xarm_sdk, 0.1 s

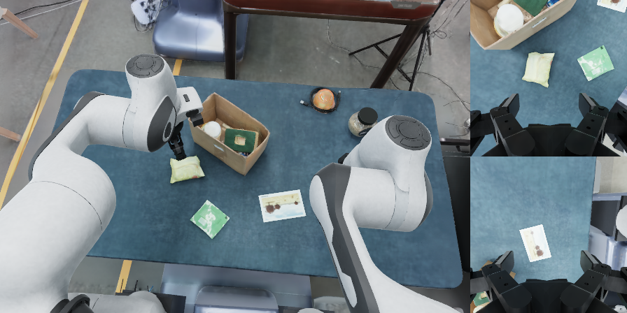R 329 -246 313, 0 3 -100, -100 0 0, 85. L 445 179 268, -1 -2 -100, -88 -47 2, 75. Camera 66 -10 1087, 40 3 -92, 10 -100 1
right.set_servo_cartesian([329.2, -245.9, 313.2, -179.9, 1.6, -90.2])
right.set_gripper_position(849)
left.set_servo_cartesian([445.2, 178.7, 267.7, 179.0, -0.9, -61.7])
left.set_gripper_position(748)

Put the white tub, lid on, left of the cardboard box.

left.set_servo_cartesian([475.0, 162.7, 258.7, 179.3, -0.4, -55.2])
left.set_gripper_position(750)
